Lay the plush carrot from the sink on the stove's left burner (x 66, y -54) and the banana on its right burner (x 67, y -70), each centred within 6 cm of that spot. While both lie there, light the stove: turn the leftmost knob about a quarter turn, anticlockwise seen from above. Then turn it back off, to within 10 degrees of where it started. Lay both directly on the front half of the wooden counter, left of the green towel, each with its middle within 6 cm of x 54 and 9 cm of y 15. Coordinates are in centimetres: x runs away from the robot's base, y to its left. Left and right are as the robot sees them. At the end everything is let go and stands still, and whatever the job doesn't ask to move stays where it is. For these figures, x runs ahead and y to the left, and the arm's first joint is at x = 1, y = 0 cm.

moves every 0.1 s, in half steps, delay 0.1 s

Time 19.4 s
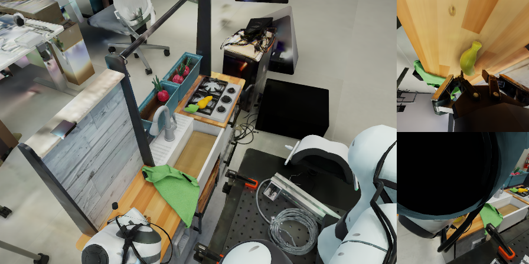C548 R444726351504579561400501505055e525606264

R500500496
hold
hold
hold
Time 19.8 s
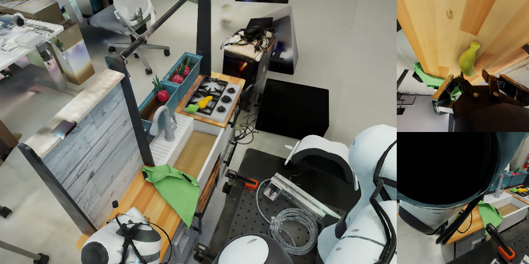C548 R443725350503580560400500506055e524605265

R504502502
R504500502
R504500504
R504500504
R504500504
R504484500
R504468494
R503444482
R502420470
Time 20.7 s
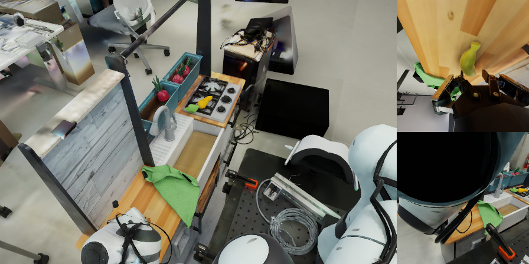C548 R443724350504580559400500506055e524603264

R499416434500516500482e516430465
R497422402498534498482e513436471
R494444380498552498485
R483464371500562498495
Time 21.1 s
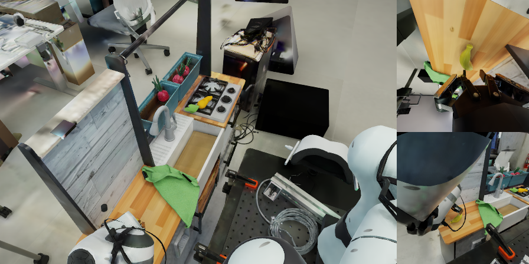C548 R443715339510581558401500517037e525597262

R476482385504558498500
R473496403508550498500
R472506431510536497500e472538549
R476514455510526497500e472540549
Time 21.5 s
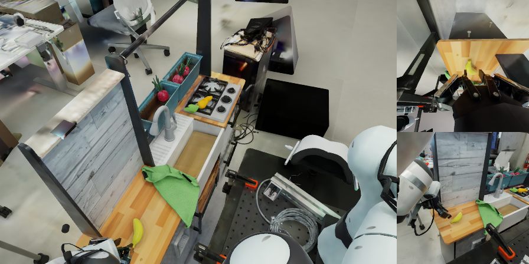C548 R441711321526581553409501542037e524595263

R483520475508516500500
R491522486504510500500
R496518492504506498500
R502516492504504498500
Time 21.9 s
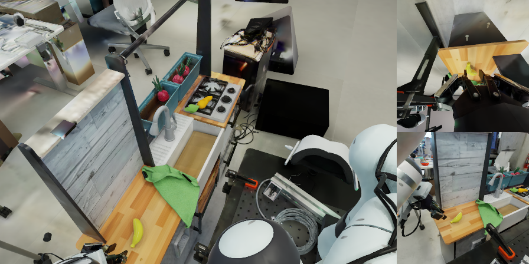C548 R438711319528580553412500547037e522597267

R501514490
R501514490
R502512492
R500508496
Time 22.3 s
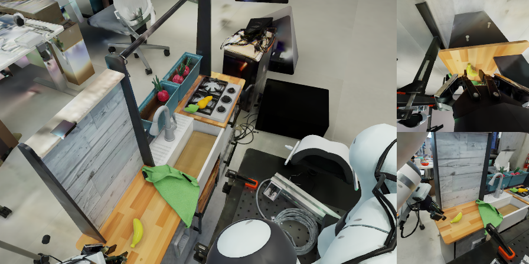C548 R439713318530579553412500548037e522599267

R500504500
hold
R498496502
R498494502
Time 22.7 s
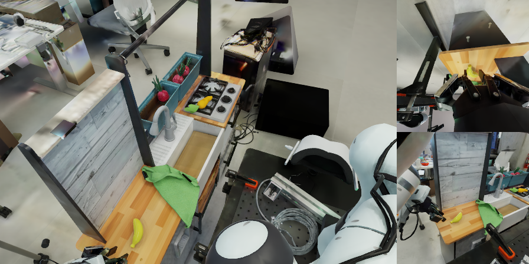C548 R439714318530579554413500549037e522600268

R500496502
R502496500
R502496500
R502496500
R502496500
R502496500
R506510510
R513522519500502500500
R520542531500504500500
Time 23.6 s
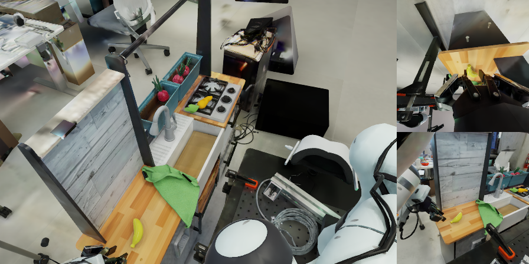C548 R439714318530579554413500549037e521601269

R526558543500506500500
R524566543e488518531
R520570537e486516533
R511558525
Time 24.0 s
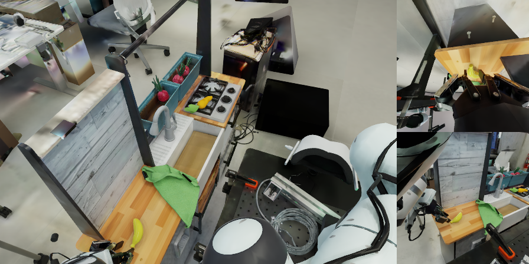C548 R443720325533577555414501551037e521603270

R507544516496500504500
R500528506496500504500
R498520498
R496518496
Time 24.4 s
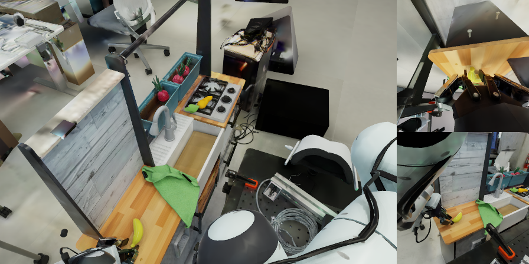C548 R444724327533577554414501551037e520604273

R496516496
R496516496
R496516496
R496514498
R498510500
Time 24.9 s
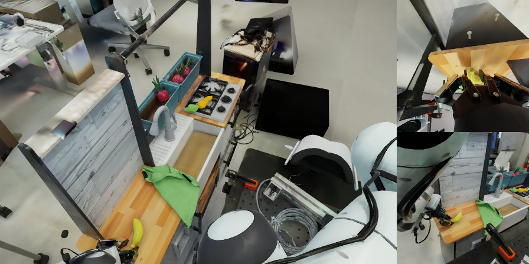C548 R444725326532578553414501551037e520604273

R500504502
hold
hold
hold
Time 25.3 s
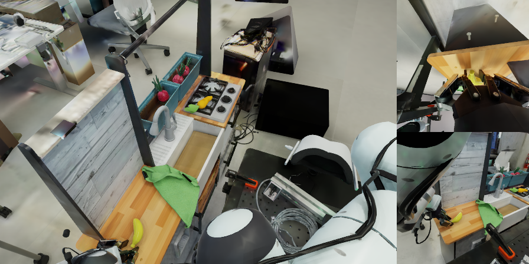C548 R444726327532579553414500551037e520604274

hold
R500498500500500500462
R500498500500500500462
R500498500500500500466
R500498500500500500475
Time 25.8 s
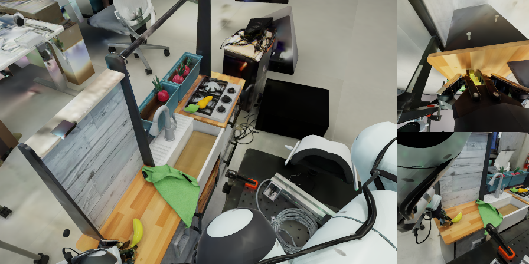C548 R444726327532579553414500551015e520604274

R502498500500500500484
R502498500500500500487
R502498500500500500487
R502498500500500500487
R502498500
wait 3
R500484496
R500470494
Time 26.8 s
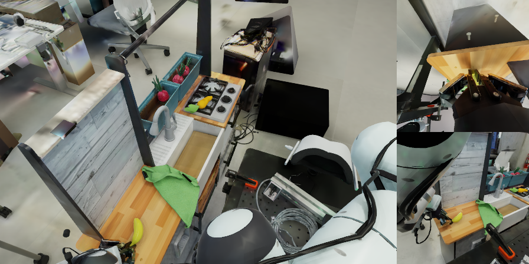C548 R444726327532579553414500551013e520604273

R496444492
R494424490
R498396498498496500490e507408474
R506376506498492498490e512388467
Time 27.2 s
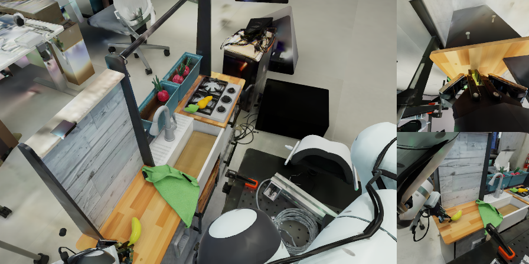C548 R442719325530579553414499551013e520597271

R532372544494488498490
R554378579492486498490
R582404622490484499490
R600426649488482499490
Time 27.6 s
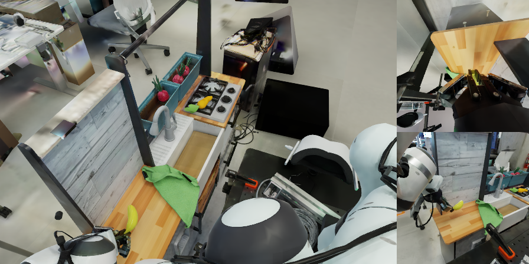C548 R444704332527580554412498547013e522585268

R608452661486480501490
R609464665484480501490
R604472661482480503490
R596476661480478505490
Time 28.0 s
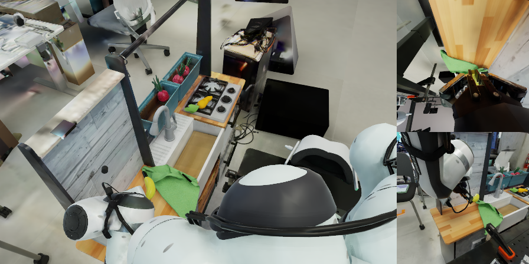C548 R460698359521582553407500537013e522571273

R590478658478478505490
R586482656476478507490
R580482656476478507490
R576480658478478507490
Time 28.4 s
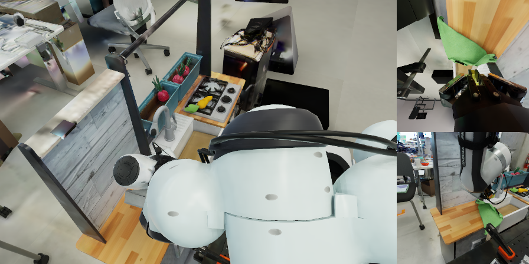C548 R475698384514586549403501526013e520563290

R572480663480478507490
R571480667484476505490
R569482671490476505490
R569484675494476504490
